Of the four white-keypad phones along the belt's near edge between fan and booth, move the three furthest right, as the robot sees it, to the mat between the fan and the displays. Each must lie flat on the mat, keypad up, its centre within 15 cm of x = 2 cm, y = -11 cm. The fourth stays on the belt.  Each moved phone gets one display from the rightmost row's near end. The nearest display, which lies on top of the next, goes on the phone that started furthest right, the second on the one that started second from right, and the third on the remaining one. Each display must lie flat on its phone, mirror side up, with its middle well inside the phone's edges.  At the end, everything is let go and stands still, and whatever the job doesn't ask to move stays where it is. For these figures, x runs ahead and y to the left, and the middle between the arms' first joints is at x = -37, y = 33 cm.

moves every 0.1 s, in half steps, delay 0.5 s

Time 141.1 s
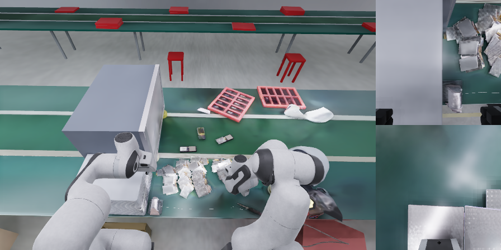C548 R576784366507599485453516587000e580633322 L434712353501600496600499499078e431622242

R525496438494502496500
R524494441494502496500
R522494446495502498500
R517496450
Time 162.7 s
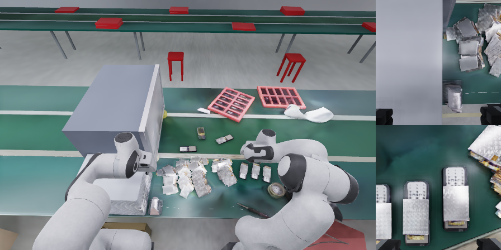C548 R607756400500600499407500536065e598630310 L434712353501600496600499499078e431622242

hold
hold
hold
hold
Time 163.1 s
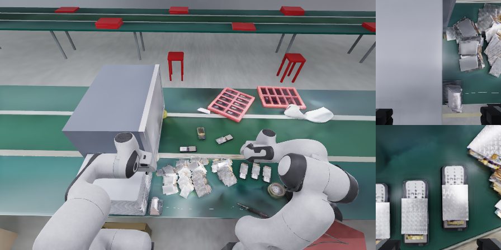C548 R607756401499600500407500536065e598630311 L434712353501600496600499499078e431622242

hold
hold
hold
hold
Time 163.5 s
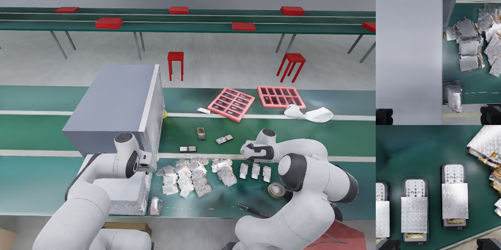C548 R607756401499600500407499536065e599630311 L434712353501600496600499499078e431622242

hold
hold
hold
hold
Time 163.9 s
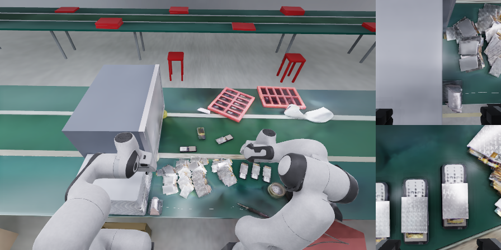C548 R607756401499600500407499536065e599630311 L434712353501600496600499499078e431622242

hold
hold
hold
hold
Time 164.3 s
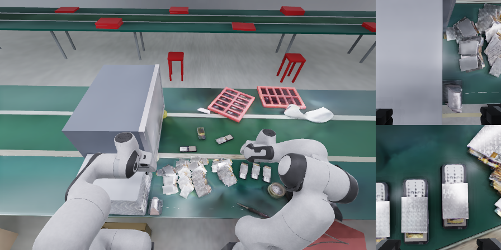C548 R607756401499600500407499536065e599630311 L434712353501600496600499499078e431622242

done
